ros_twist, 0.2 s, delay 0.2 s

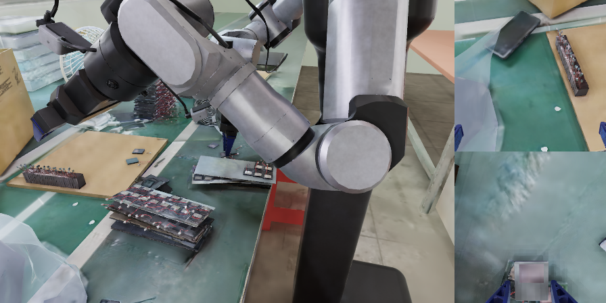R 260 -57 19, 12 7 -99, 43 -90 -2, 31. L 439 316 245, 81 -11 -57, -14 -99 -1, 103. Camera 50 712 461, 23 -84 -49, -97 -26 0

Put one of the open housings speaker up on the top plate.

right_twist: {linear: {x: 0.001, y: -0.001, z: -0.004}, angular: {x: 0.00, y: 0.00, z: 0.00}}
right_gripper: {position: 0.030}
left_twist: {linear: {x: 0.000, y: 0.000, z: 0.000}, angular: {x: 0.00, y: 0.00, z: 0.00}}
left_gripper: {position: 0.103}
